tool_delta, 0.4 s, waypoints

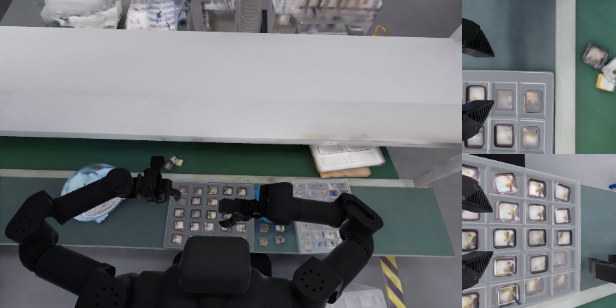R -24 1070 199, -52 85 1, 3 0 100, 54. L -257 1060 274, 0 100 0, 100 0 -3, 60. Camera 1157, 1 91 41, 100 -1 0

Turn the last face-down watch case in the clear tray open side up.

R464532466500507500501 L501500501500500500500
